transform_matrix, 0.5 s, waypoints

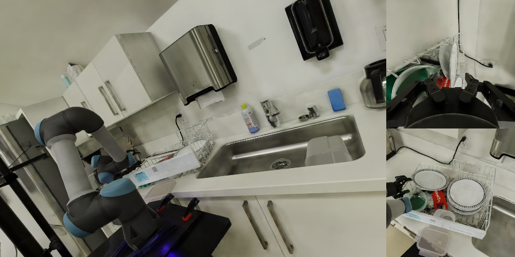R 339 505 303, 86 -2 -51, 51 -1 86, 75. Camera -191 -807 572, 63 76 -18, 63 -63 -45
matrix: 0.021 0.512 0.858 0.339 1.000 -0.006 -0.021 0.505 -0.006 0.859 -0.512 0.303; gripper: 0.075

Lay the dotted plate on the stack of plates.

matrix: 0.022 0.514 0.857 0.341 1.000 -0.003 -0.024 0.503 -0.009 0.858 -0.514 0.300
